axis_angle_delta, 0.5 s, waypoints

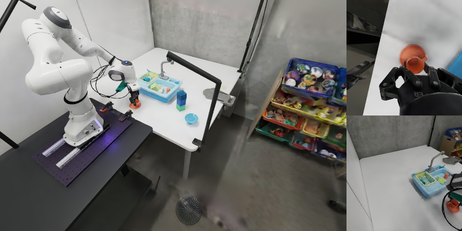R 398 19 37, 1 0 -100, 94 34 0, 58. Camera -265 -733 848, 60 36 -71, 51 -86 -1

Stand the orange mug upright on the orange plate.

position: -0.3 0.0 0.1; rotation: 0.67 0.34 -0.66 0.6; gripper: 1.9
